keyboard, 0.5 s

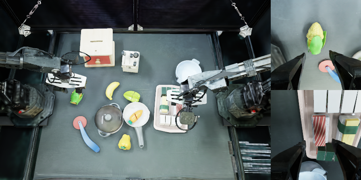R 205 829 294, 4 100 1, -99 4 12, 48. L -262 813 342, 0 100 1, 99 0 -11, 46. Camera 900, 1 92 40, 100 -1 0

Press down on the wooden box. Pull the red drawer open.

R> w1 x1
